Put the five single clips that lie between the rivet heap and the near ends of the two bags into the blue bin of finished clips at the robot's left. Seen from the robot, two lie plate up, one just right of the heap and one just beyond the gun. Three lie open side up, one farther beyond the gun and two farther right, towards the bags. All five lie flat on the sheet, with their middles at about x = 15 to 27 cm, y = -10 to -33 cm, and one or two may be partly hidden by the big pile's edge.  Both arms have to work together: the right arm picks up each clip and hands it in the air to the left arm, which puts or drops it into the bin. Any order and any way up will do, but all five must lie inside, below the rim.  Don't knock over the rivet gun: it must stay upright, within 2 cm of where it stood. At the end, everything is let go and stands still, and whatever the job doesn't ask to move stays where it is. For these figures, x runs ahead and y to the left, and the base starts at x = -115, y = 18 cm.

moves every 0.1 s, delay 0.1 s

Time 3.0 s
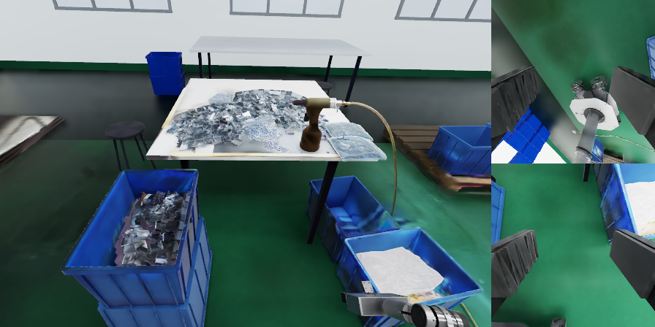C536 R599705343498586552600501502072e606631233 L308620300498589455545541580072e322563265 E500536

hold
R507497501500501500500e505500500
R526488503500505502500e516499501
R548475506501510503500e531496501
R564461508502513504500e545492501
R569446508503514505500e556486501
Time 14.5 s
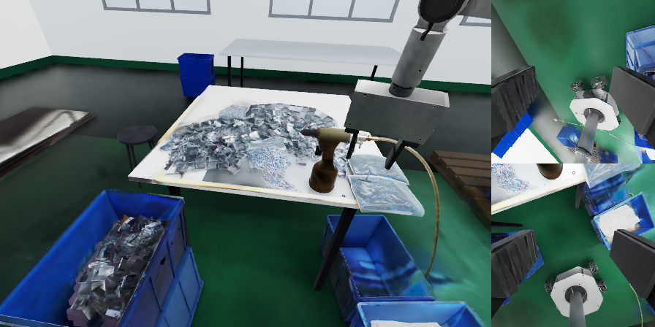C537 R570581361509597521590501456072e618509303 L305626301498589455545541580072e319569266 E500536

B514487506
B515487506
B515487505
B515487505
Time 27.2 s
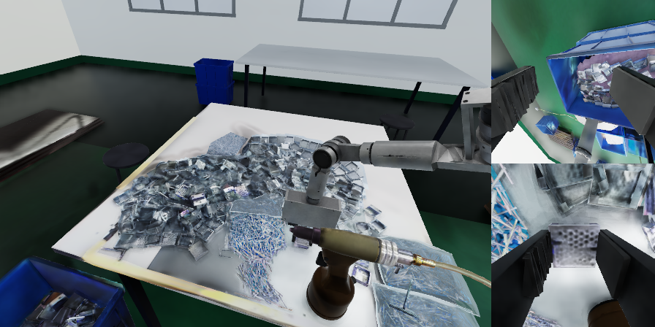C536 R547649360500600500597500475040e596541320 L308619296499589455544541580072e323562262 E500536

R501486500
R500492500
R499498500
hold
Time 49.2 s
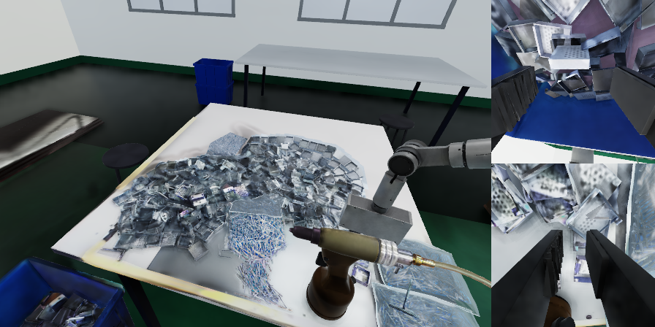C536 R584647350500600501591500459022e629530313 L366682270523591466557515581073e328549273 E500536

R499510500 L500499500
R500510500 L500498500
R500509500
R500508499 L500499500
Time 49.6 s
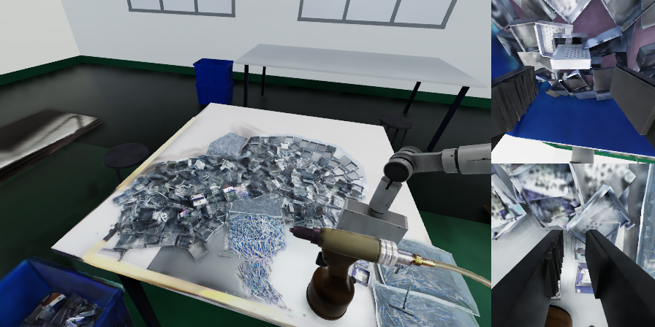C536 R584651350500600501591500459022e628532314 L366682269523591466557516581073e328548273 E500536

R500506500 L500498500
R500505500
R500503500500500500479
R500500500500500500479
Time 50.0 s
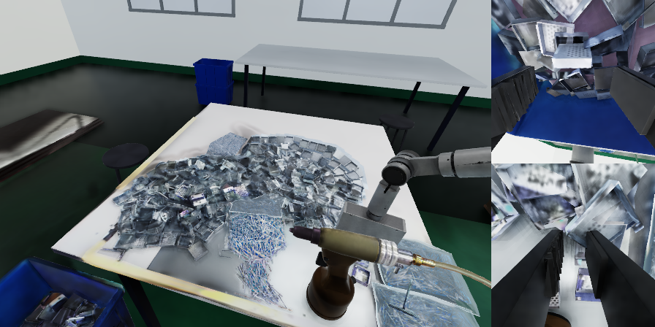C536 R584653350500600501591500459000e627534315 L366682269523591466557516581073e328548273 E500536

hold
hold
hold
R500495499 L499496500
R500488499 L500492500
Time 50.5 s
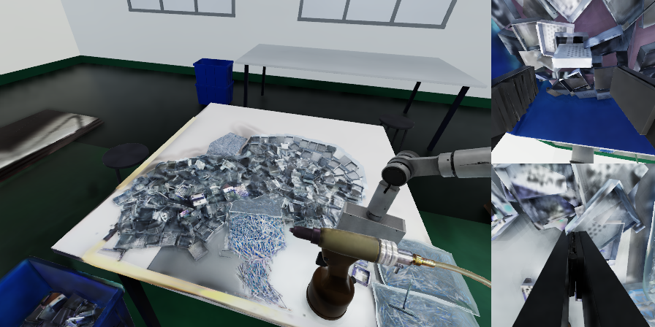C536 R584653350500600501591500459001e628533315 L366681269523591466557516581073e328547273 E500536

R499486500 L500490500
R499486500 L500490500
R499486500 L500491500
R499486500 L500491500
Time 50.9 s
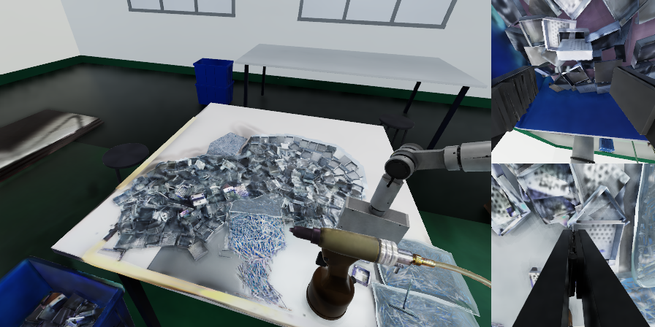C536 R583646350500600501591500459001e629530314 L366677269523591466557516581073e327545271 E500536

R500492500 L499495500
R500498501
hold
hold
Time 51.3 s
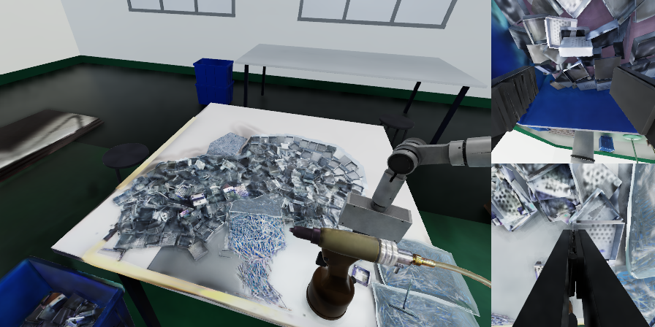C536 R583644350500600501591501459001e627529313 L366675269523591466556516581073e327544270 E500536

hold
R489496504501499501500e495500502
R459486516503495505500e482500506
R419473526507491510500e466500511
R385459527509489514500e451500512
R358446516509486518500e439500510
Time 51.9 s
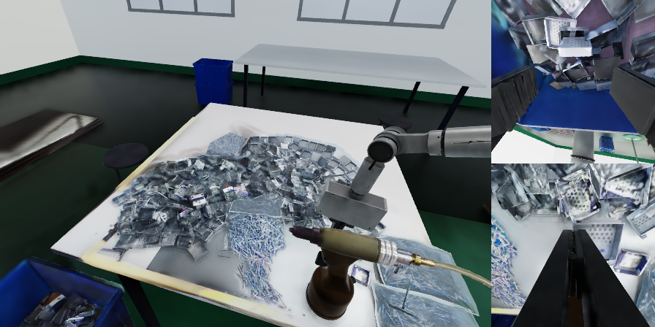C536 R552633359486599509594516470001e615529316 L366675269523591466556516581073e326544269 E500536

R345437499508485521500e432500505
R344431477505484522500e428500499
R352429458502485522500e429501492
R372435446500487519500e435501487
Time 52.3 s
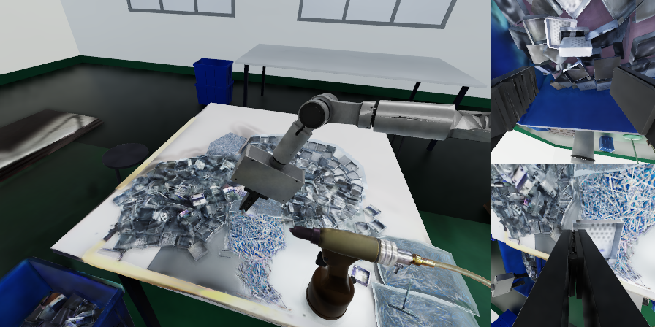C536 R486604352453588510587548493001e588529316 L366675269523591466556516581073e326544269 E500536

R398444443498488516500e446501485
R426457450497491513500e459501486
R458476468498495507500e477501491
R485492488500498502500e491501496
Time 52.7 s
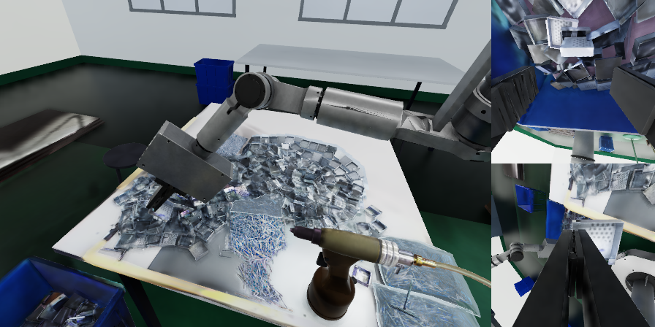C536 R452585331436577499577564502001e570530312 L366675269523591466556516581073e326544269 E500536

R497498497
hold
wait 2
L512498512501497499500e501502502
L543490543504489494500e502506506
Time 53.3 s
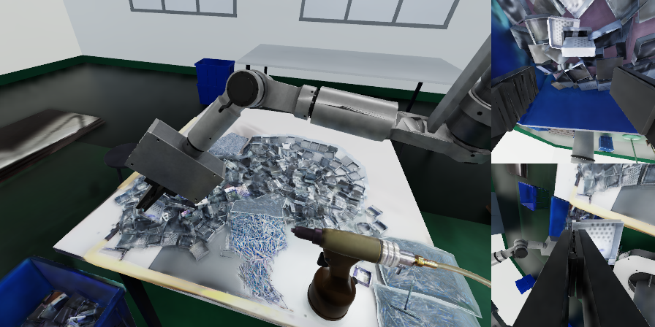C536 R452585331436577500577564502001e568530311 L367675271524591467555516582073e327544270 E500536

L581473578508480487500e504510511
L612446600508474479500e506511515
L629413606506473472500e509511519
L576441558503485482500e506505512
